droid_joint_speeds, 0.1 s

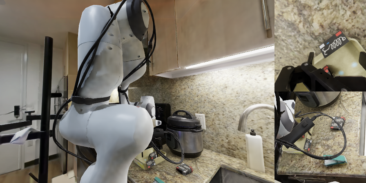R joints 30 -2 2 -158 -1 157 -17, 336 205 68, 2 -1 -100, -76 65 -2, 78. Camera -100 -287 404, 59 80 6, 81 -59 -4

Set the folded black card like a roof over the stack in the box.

[0.06, 0.03, -0.06, 0.02, -0.05, -0.02, -1.87, 0.00]
